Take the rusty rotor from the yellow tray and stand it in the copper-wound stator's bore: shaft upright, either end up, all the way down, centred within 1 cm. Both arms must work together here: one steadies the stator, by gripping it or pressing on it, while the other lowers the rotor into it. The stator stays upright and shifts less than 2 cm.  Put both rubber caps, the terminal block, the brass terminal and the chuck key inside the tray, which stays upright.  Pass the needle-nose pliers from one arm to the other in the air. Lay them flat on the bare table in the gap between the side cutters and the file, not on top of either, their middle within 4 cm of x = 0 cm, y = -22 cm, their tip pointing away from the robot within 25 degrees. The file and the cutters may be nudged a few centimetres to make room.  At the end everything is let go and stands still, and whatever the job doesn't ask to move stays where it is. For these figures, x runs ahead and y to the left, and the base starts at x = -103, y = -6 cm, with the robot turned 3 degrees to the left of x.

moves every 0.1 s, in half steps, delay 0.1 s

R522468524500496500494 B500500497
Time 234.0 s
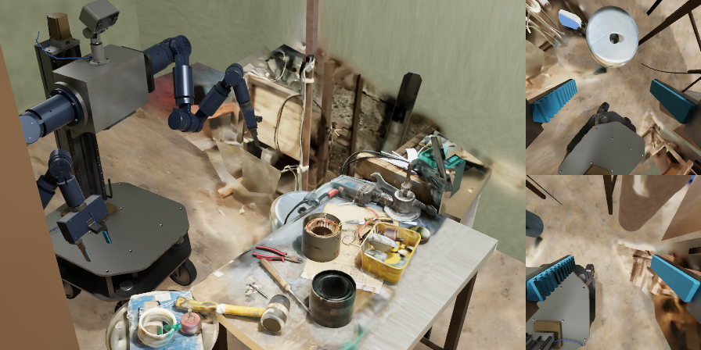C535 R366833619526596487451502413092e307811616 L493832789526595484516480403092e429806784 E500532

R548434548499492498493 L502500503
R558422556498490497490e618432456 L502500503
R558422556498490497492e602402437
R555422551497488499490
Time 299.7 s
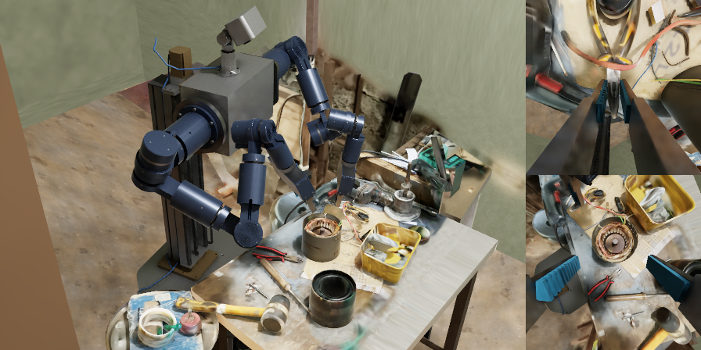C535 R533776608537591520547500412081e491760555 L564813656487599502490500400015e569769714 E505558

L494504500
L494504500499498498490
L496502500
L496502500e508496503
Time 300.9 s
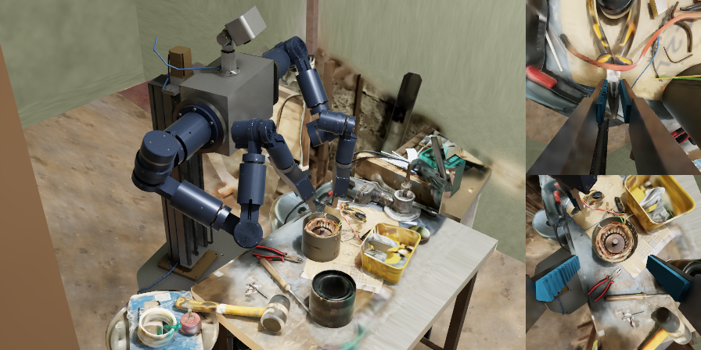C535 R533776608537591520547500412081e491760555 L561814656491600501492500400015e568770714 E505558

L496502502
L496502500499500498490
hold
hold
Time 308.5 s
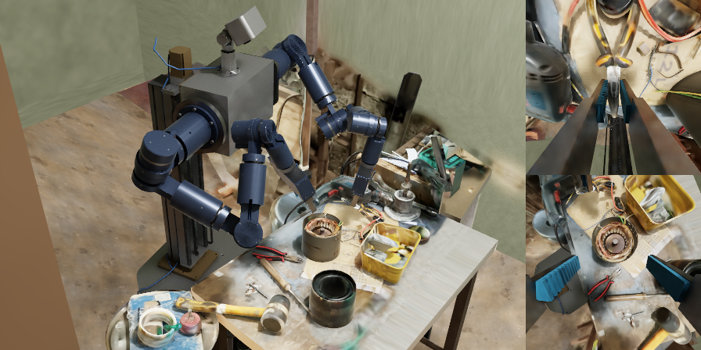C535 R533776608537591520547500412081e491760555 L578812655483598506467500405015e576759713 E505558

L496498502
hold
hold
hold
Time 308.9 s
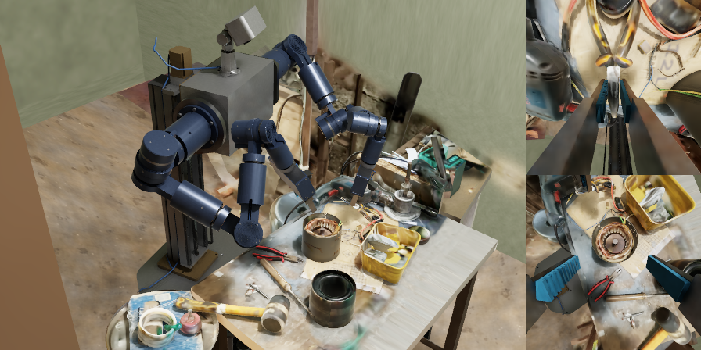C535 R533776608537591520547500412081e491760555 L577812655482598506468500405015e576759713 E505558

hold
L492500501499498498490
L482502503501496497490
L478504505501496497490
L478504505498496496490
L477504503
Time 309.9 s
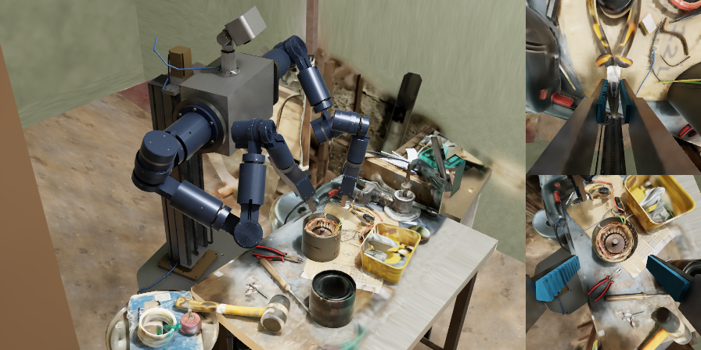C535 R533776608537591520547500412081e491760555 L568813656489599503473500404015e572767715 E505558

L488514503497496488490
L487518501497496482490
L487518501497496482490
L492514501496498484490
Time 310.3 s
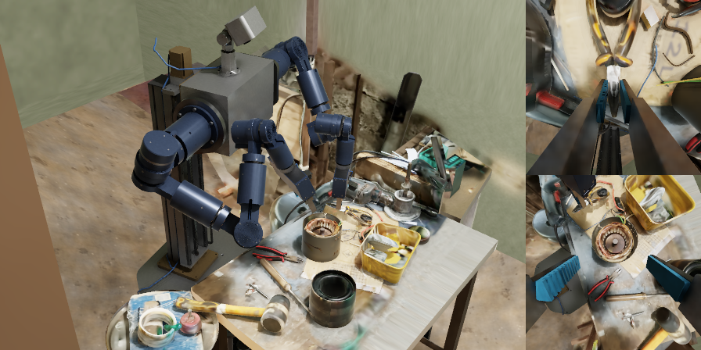C535 R533776608537591520547500412081e491760555 L565817656502600500477500403015e568773716 E505558

L492514501496498486490e470528500
L492514501497496488490e462530498
L491512499497496488490
L493510499498498490490
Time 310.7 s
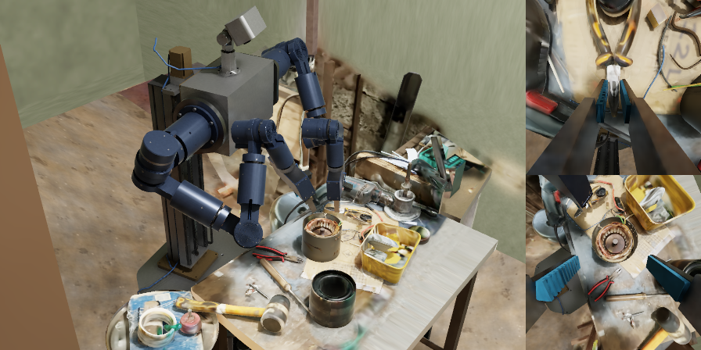C535 R533776608537591520547500412081e491760555 L564820657513599498480501402015e563778717 E505558

L494508500499498492490
L494508502498498490490e465524499
L496508500499498492490e461526499
L494508500498498496490
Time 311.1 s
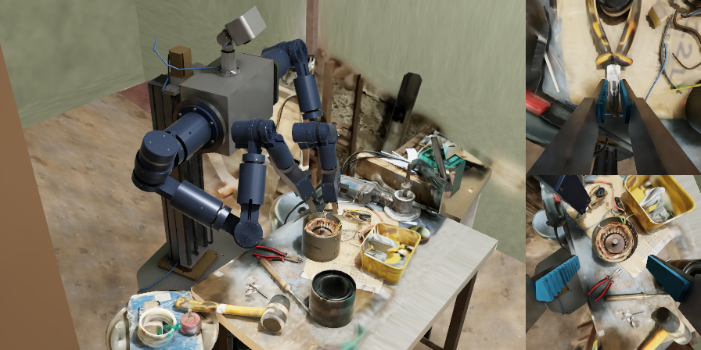C535 R533776608537591520547500412081e491760555 L563822657519598497482501402015e559781717 E505558

L498506501498498494490
L497506499500498494490
L497506499498500496490
L496504500498500496490
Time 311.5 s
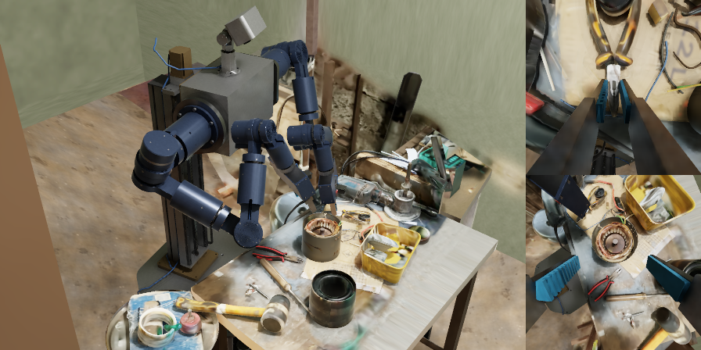C535 R533776608537591520547500412081e491760555 L562823657523597496483500401015e554784717 E505558

L498504501e469516498
L498504501498498496490
L498506501
L498506501500500496490
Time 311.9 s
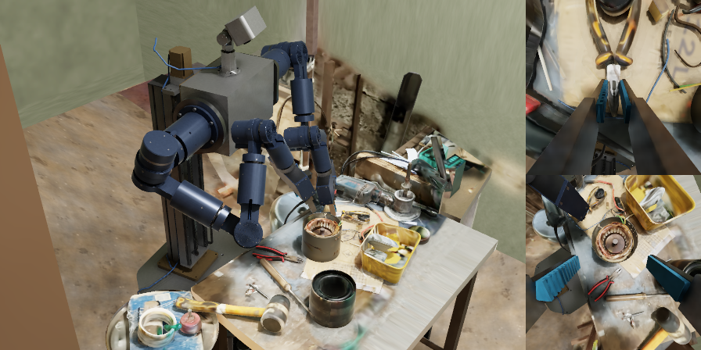C535 R533776608537591520547500412081e491760555 L562824657525597496483500401015e549786718 E505558

Le469512498
L497502499
L497504499499500498490
L500504500
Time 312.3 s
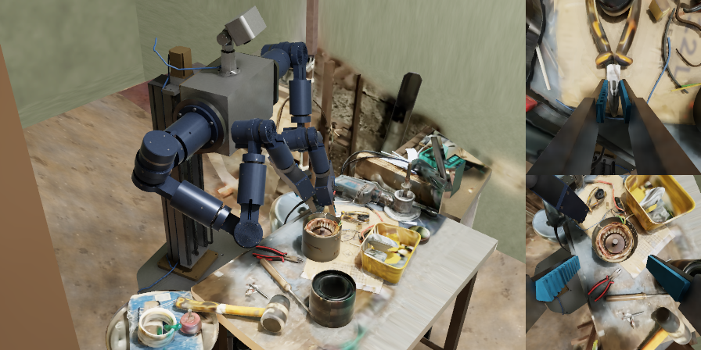C535 R533776608537591520547500412081e491760555 L562824657528596496483500401015e545788718 E505558

L500506500498500496490e473510503
L500504500e466512501
L498506501
hold
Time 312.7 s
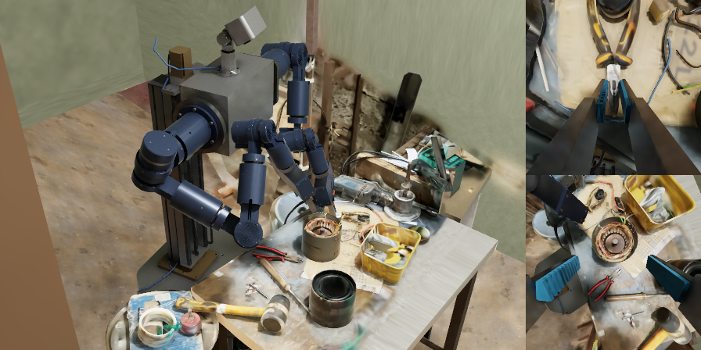C535 R533776608537591520547500412081e491760555 L562825657530595495483500401015e542789718 E505558

hold
hold
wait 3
L500500500500500500514
L500500500500500500514
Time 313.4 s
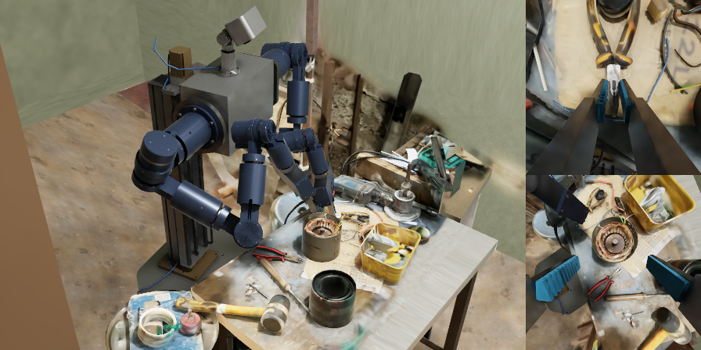C535 R533776608537591520547500412081e491760555 L562825657530595494483499401019e541789718 E505558

L500500500500500500506
hold
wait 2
L502480499
L502462499
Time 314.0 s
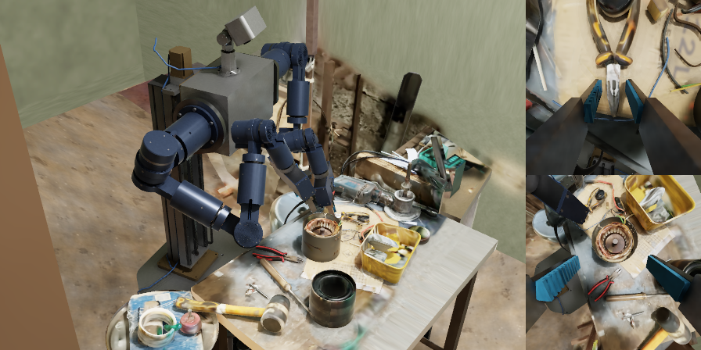C535 R533776608537591520547500412081e491760555 L562825657530595495483500401030e541789717 E505558

L516456498499500498521
L530452494499500498521e504480474
L518472497500500500505e497488482
L504494498
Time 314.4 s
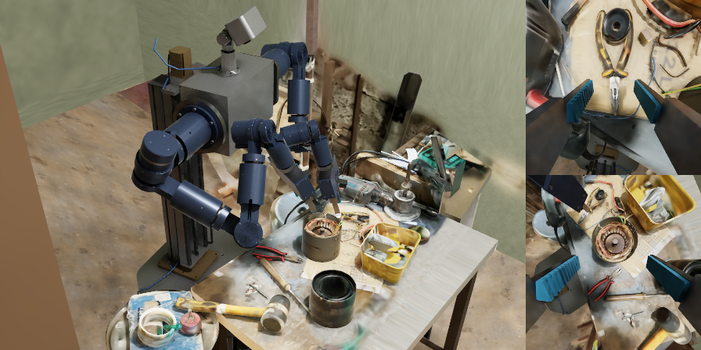C535 R533776608537591520547500412081e491760555 L566815656530595494483499401051e542786714 E505558

hold
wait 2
L500500500502502499500e502498499
L504502498504508500500e506496498
L507502497504516500500e513496499
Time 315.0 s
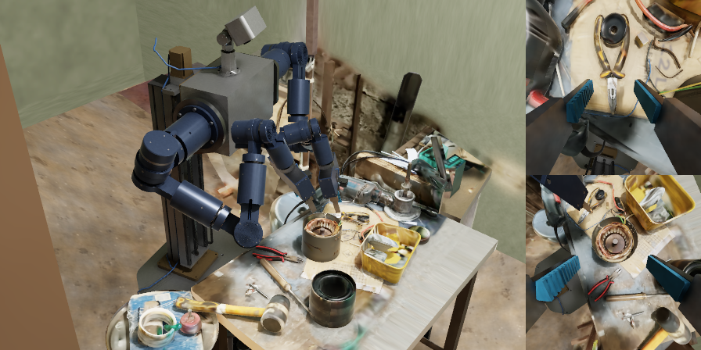C535 R533776608537591520547500412081e491760555 L566815656530595494482500402051e543785713 E505558

L511504495509522501500e520494500
L515506494512528502500e523490499
L517508493512534504500e529488501
L519508494514540503500e533486501
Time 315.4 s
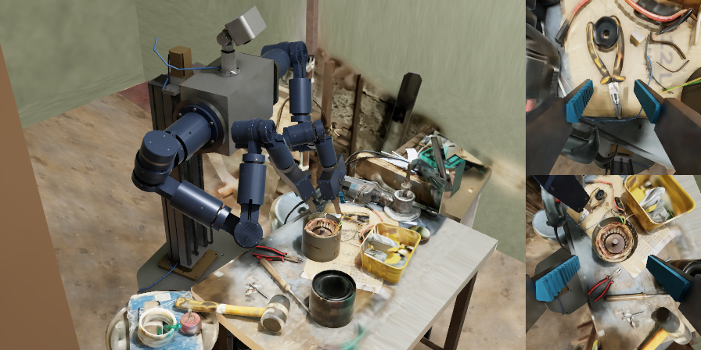C535 R533776608537591520547500412081e491760555 L568817655527596496459508409051e548783713 E505558

L522506495514544503500e536482502
L524506496515544505500e539480501
L526506496516546506500e541476500
L527504497516548508500e541474500
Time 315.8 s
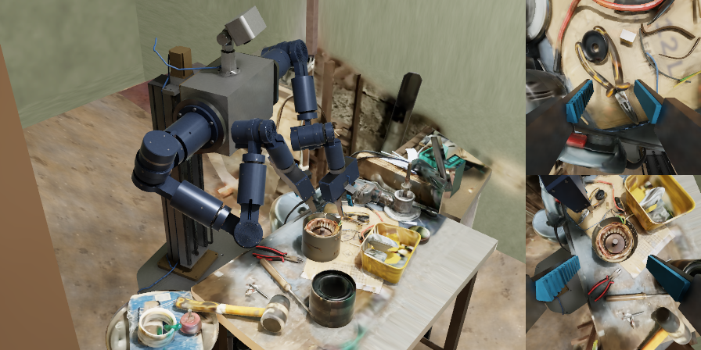C535 R533776608537591520547500412081e491760555 L573818654523597498433515427051e555780713 E505558

L525500498515548509500e542472502
L525498498513546510500e543470504
L526496500511546511500e541470505
L523492499507544512500e539470505
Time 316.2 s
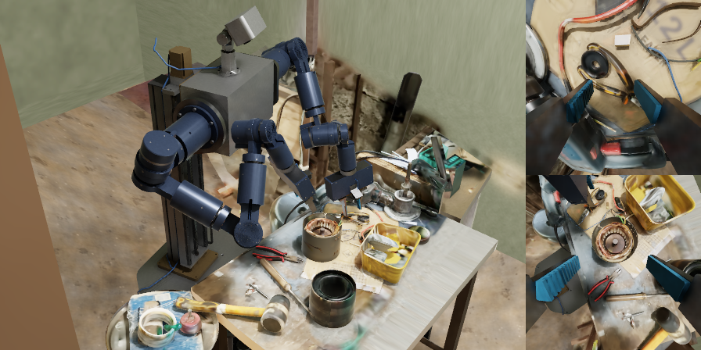C535 R533776608537591520547500412081e491760555 L578819653516599501410515459051e563774713 E505558

L523490499506542510500e536470504
L522488500505540511500e535468505
L519486499503536512500e532470504
L519484499502532510500e528472504
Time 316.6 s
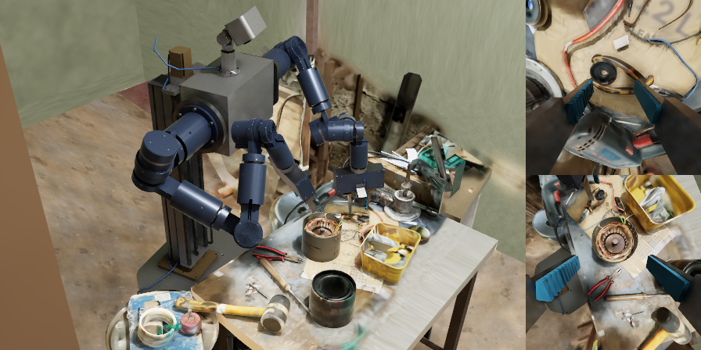C535 R533776608537591520547500412081e491760555 L583816653506600501400506495051e572767715 E505558

L514484498499528509500e524474505
L512486497499522507500e519478505
L510490498500518504500e516482502
L506492500500514504500e512486502
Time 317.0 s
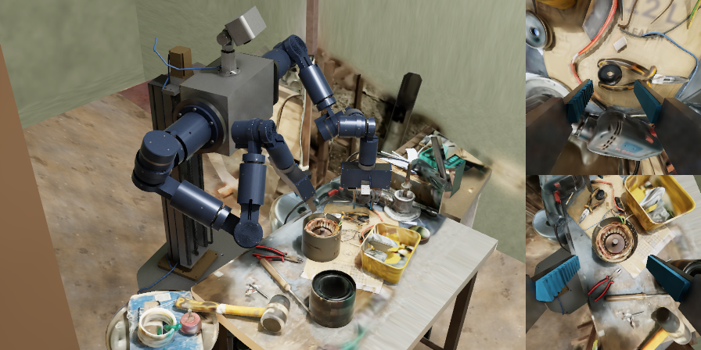C535 R533776608537591520547500412081e491760555 L585814653501600500401501512051e576762715 E505558

L504494500499508503500e507492501
Le503496501
hold
hold
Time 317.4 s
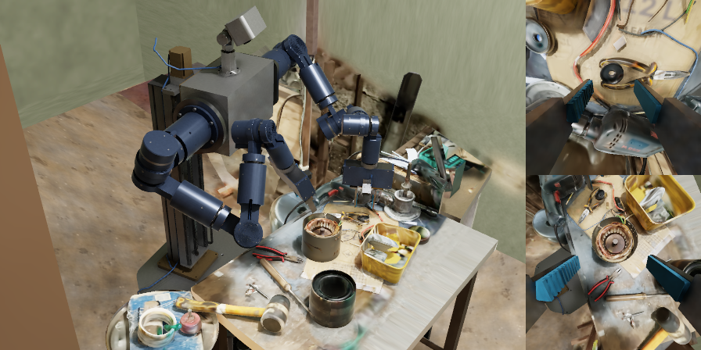C535 R533776608537591520547500412081e491760555 L586813653500600500401500517051e577761716 E505558

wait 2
L500512500
L502524499
L503528501
L502524499501498502500
L500526500e483518496
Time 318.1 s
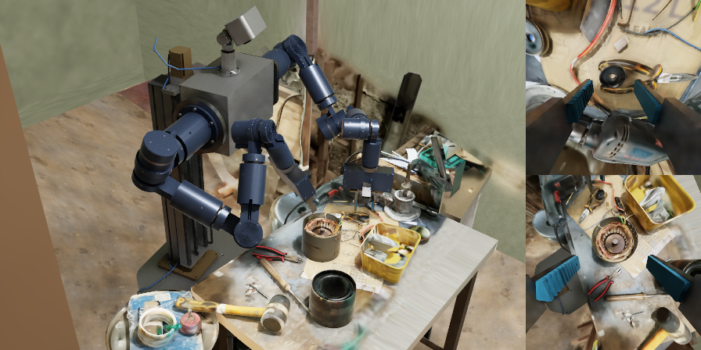C535 R533776608537591520547500412081e491760555 L587818652499600500401499516051e576763717 E505558

L500528500e481522497
L498520501
L500518500
L500520500
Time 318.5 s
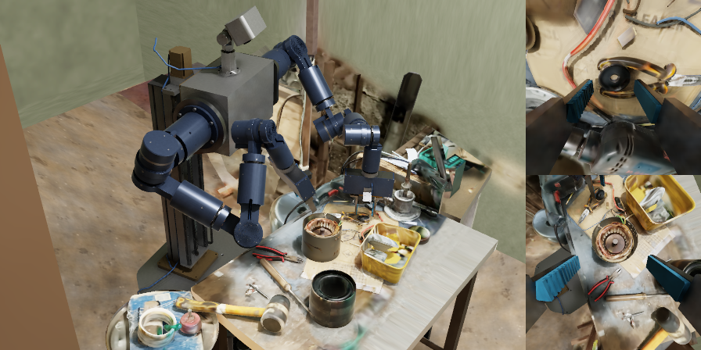C535 R533776608537591520547500412081e491760555 L587823653499600500401499516051e575766717 E505558

L500518500
L500514500
L501510502e485512495
L501506502e484512494
